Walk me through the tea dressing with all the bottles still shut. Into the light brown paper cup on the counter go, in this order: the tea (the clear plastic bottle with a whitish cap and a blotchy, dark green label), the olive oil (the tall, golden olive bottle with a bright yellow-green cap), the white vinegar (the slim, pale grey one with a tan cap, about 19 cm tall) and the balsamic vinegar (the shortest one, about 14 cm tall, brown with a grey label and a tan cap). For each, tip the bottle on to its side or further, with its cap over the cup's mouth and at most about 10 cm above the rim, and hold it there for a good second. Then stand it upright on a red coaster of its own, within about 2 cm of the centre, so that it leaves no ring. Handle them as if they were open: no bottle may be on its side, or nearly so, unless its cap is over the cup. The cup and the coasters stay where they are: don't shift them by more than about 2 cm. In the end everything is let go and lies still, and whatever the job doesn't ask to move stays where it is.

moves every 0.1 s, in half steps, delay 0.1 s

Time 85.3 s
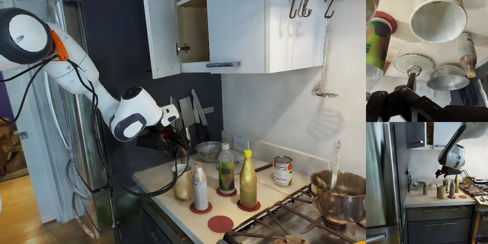C515 R489591487538577551421498562089e405485384

R484534565501518498500
R479538570501518498500
R483540572500520496500
R482542578500524496500
R485536564499520497500
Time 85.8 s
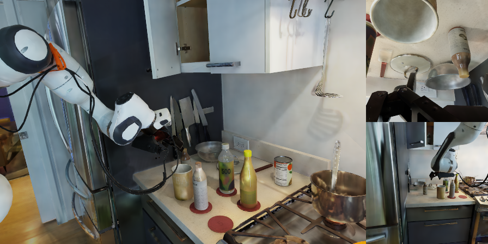C515 R484596499544576548428498569089e395493396

R484540570499522497500
R489540568499524497500
R494538568499524497500
R493536565499522497500
R497528547499518497500
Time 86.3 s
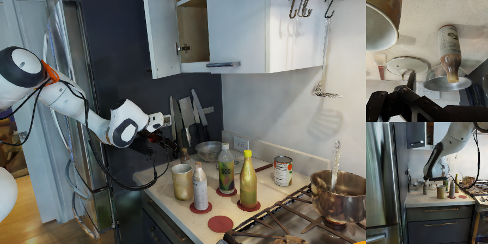C515 R480601510550575544436498576089e384504406

R503524539499516497500
R509520531499516497500
R508518529498516499500
R507516526498514499500
R504516524498514499500
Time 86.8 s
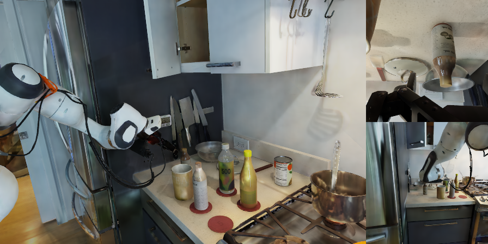C515 R479605517555573541441499581089e378515412

R503514521498514499500
R502514519498514499500
R500514518498512499500
R500510513498510499500
R500506509497510501500
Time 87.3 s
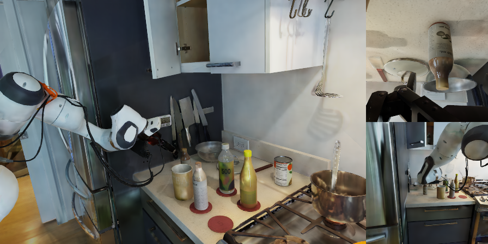C515 R479608521557573538445499584089e376522415

R501504503497508501500
R500500500497508501500
R501500498497506501500
R499500497497506501500
R498500499497506501500
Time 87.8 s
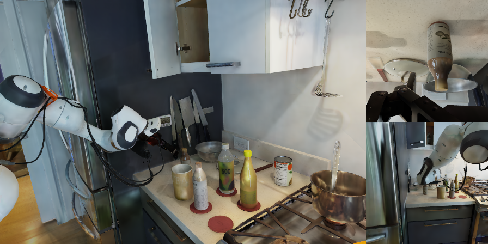C515 R480608522558572537447500585089e375524415

hold
hold
hold
R504502497
R504500497
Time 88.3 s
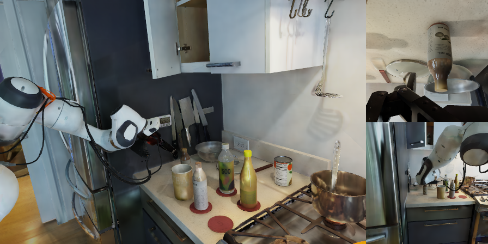C515 R479608523559573535449500586089e374526416

hold
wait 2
R512518508500504500500
R523538516500508500500
R543558525500508500500
R557572534501506498500
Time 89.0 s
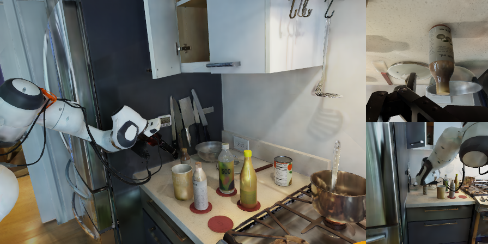C515 R480611523559574533451500587089e375528416

R553564533
R553566537
R551568541
R546562542
R542556541
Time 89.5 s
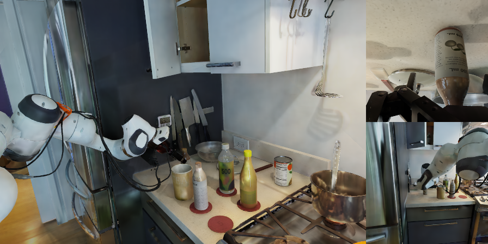C515 R490622526561573531453501588089e383540420

R529538532
R515522525
R504510520
R497502516
R497500512501500503460
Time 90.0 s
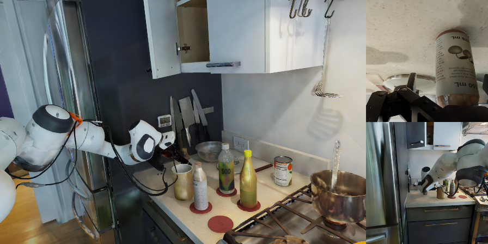C515 R495628529561573532453501588089e390548421

R499500506501500503460
R504502502499500502460
R503502499500500500460
R501502498500500500460
R498500499500500500460
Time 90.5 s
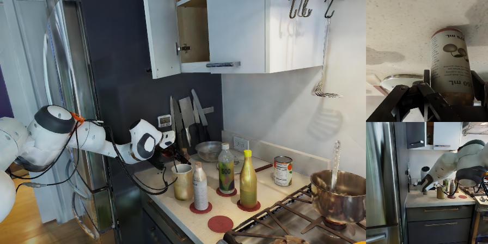C515 R495628531560573532453500588052e391548420

R498500499500500500460
R498500499500500500460
R498478499500500500460
R496454498
R496422498
R496390498
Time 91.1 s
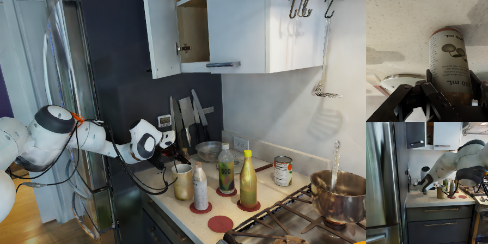C515 R495627531560573532453500588049e391548420

R496400494
R495424487
R496456480
R497476479
R497482479495498497490
